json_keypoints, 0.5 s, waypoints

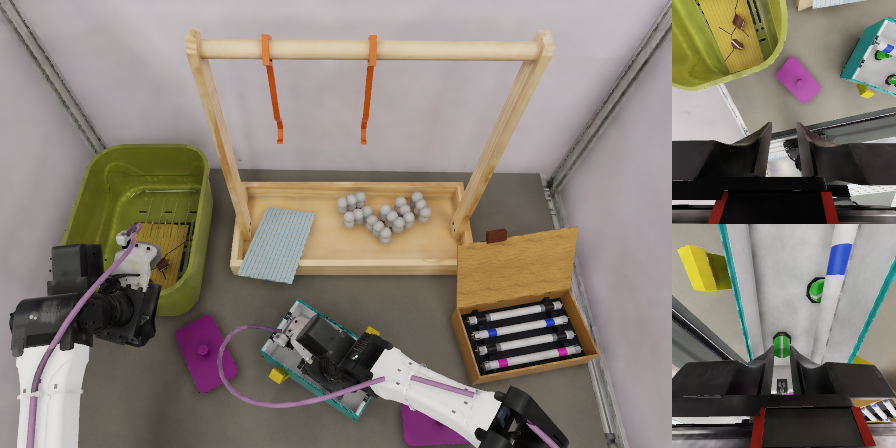R 217 -6 79, 19 29 -94, 84 -54 0, 24. L 263 331 252, 41 -10 -91, -25 -97 -1, 40. Camera 4 -2 1050, 50 0 -86, 1 -100 1
{"right": {"points": [194.7, -41.7, 191.2, 198.5, 5.4, 78.7, 235.3, -18.1, 78.6]}, "left": {"points": [213.9, 342.6, 360.2, 255.9, 301.7, 251.3, 270.7, 359.4, 251.7]}}

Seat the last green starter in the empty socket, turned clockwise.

{"right": {"points": [192.5, -45.0, 184.9, 205.8, -5.3, 72.0, 222.7, -16.1, 72.0]}, "left": {"points": [214.4, 342.7, 360.4, 256.0, 301.9, 251.4, 270.5, 359.2, 251.6]}}
